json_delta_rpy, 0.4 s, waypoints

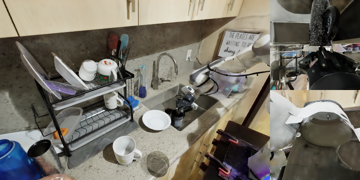R 470 -124 178, 10 94 -31, -99 12 2, 15. Camera 223 600 790, 57 -64 -52, -75 -66 -2

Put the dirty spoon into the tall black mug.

{"arm": {"position": {"x": 1.7, "y": 0.3, "z": -0.8}, "rotation": {"roll": -0.5, "pitch": 0.1, "yaw": 0.0}, "grip": 0.35}}
